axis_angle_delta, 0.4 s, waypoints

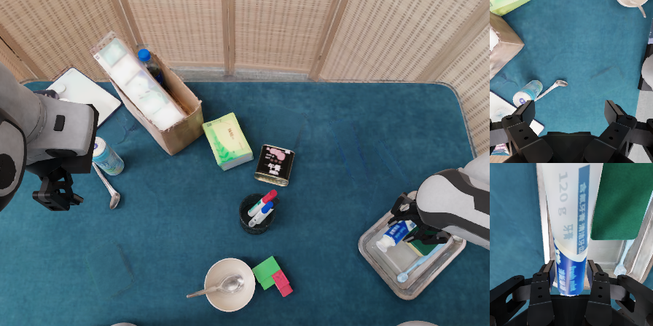R 308 -400 77, -20 21 -96, -73 -69 1, 39. L 331 273 329, 0 0 -100, -100 -7 0, 85. Camera 161 -7 865, 36 -1 -93, 4 -100 2

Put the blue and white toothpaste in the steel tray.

right position: -0.1 0.1 -3.8; rotation: -0.65 -0.76 0.01 5.7; gripper: 0.0
left rotation: 0.80 0.26 0.54 0.1; gripper: 8.5
